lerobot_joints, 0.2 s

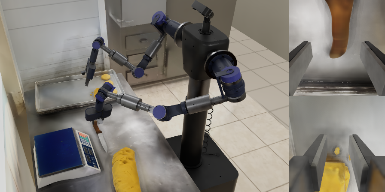R joints 138 -95 -51 -91 -29 108 -19, 610 -430 138, 31 -6 -95, -16 -99 1, 22. L joints 21 100 -43 -33 -58 72 -139, 623 -52 75, 3 -44 -90, 100 6 1, 50. Camera 864 1473 1310, -28 -78 -56, -94 34 0
{"right_j1.pos": 137.8, "right_j2.pos": -94.9, "right_j3.pos": -51.3, "right_j4.pos": -91.0, "right_j5.pos": -28.7, "right_j6.pos": 107.7, "right_j7.pos": -19.2, "right_grip.pos": 24, "left_j1.pos": 21.3, "left_j2.pos": 99.8, "left_j3.pos": -43.1, "left_j4.pos": -32.7, "left_j5.pos": -57.5, "left_j6.pos": 72.1, "left_j7.pos": -139.0, "left_grip.pos": 56}

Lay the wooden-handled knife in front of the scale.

{"right_j1.pos": 137.5, "right_j2.pos": -95.2, "right_j3.pos": -51.5, "right_j4.pos": -91.1, "right_j5.pos": -28.8, "right_j6.pos": 107.4, "right_j7.pos": -19.0, "right_grip.pos": 22, "left_j1.pos": 20.6, "left_j2.pos": 99.5, "left_j3.pos": -43.3, "left_j4.pos": -33.8, "left_j5.pos": -57.8, "left_j6.pos": 73.5, "left_j7.pos": -140.1, "left_grip.pos": 56}
